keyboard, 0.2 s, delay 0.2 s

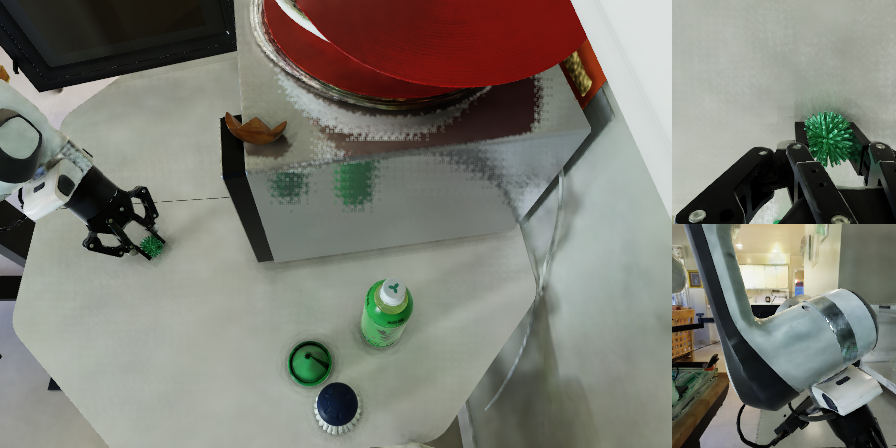R -329 724 325, 46 84 -29, 53 0 84, 29. Camera 743, 0 89 45, 100 0 0

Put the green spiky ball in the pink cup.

> x29
